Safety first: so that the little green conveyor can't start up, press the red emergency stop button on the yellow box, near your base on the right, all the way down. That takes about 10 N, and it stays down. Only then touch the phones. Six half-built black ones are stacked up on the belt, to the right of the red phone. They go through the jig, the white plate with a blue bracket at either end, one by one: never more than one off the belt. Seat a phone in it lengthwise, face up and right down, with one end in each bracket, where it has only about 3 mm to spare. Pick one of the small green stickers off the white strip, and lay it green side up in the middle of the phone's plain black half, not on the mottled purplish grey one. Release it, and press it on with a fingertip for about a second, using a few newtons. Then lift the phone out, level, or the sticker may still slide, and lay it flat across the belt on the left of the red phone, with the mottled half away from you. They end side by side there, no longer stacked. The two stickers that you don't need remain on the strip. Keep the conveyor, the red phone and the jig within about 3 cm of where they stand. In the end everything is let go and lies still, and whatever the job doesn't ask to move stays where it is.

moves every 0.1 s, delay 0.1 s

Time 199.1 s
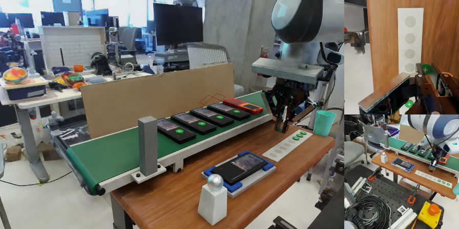C522 R569565377499600501434498575017e595417301

R448492438498504498490
R448492441499505498490
R448491444500505498490
R447491445501505498490
R449494447501505498490
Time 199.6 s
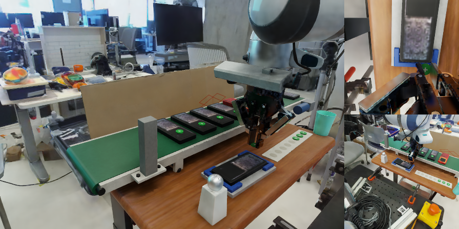C522 R545565358499600500436500577017e588415291

R450497448501505499490
R469503464501504499490
R487508480501503499490
R502511494501503498490
R508513500501503498490
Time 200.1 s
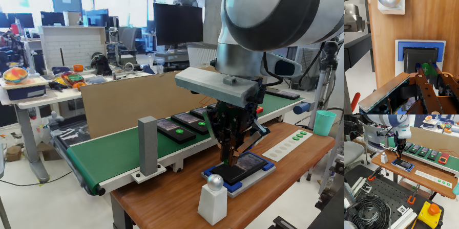C522 R531566345499600500437500578017e583415286

R506511500500503498490
R504508499500503499490
R501504499
hold
hold
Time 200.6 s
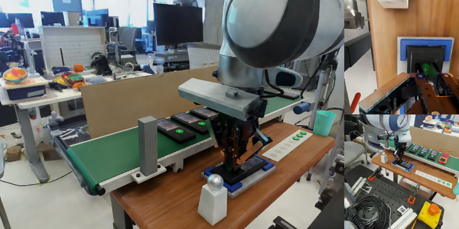C522 R533570345501600500438500578017e581417288

R499498499
R499498499
R499498499
R500498498
R500498499
R501498499
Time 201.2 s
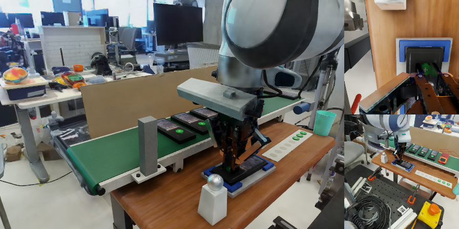C522 R533570345500600500439500580017e581417288

R501498499
R501498499
R501498499
R501498499
R501499499500500500514
R501500499500500500513
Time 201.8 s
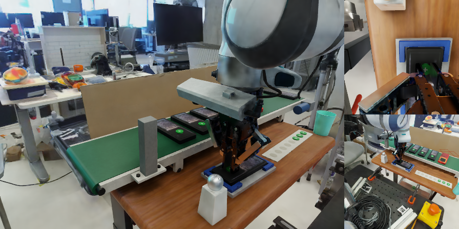C522 R533570345500600500440500580017e581417288

R501500499500500500513
hold
R502494498
R503488497
R502487498
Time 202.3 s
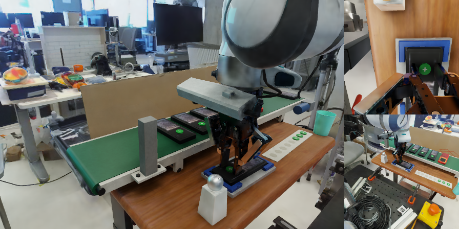C522 R532569345500600500440500580029e582417288

R503489498
R505493497500499499471
R507497497500499498471
R507503497499499498474
R507506497499500498485
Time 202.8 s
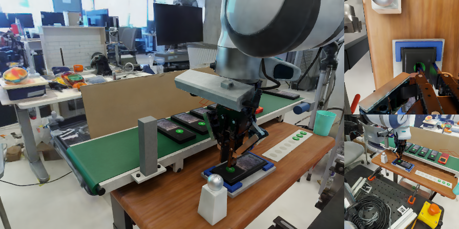C522 R531567345499600501440499580006e583416287

R507506497499500498495
R506508498
R506510498
R506511497
R506512496
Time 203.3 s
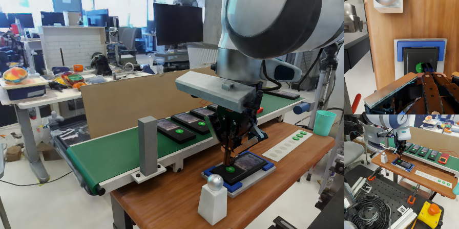C522 R532568345500600500440500580001e583416287

R505511497
R503509498
R502508498
R502507499
R502506499
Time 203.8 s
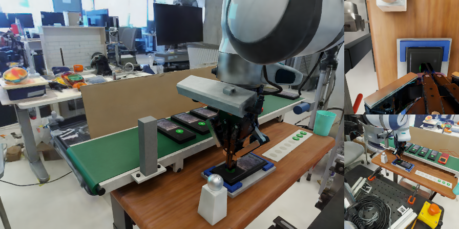C522 R533569344501600500440501580001e582416287

R502506499
R501506499
R500504500
R499503500
R499502500
R500502500
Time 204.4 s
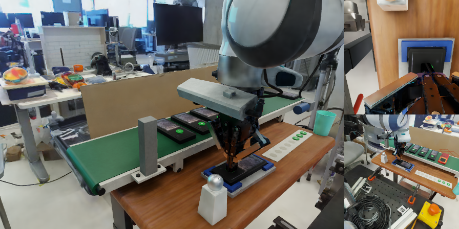C522 R533570344501600500440501580001e581417287

R500502500
R500502500
R500502499
R500502499
R500502499
R501502499
R501502499
R501502499
R501503499
R501503499
R501503499
R501503499
R501503499
R501486499
R502470499
R502463499
R503457498
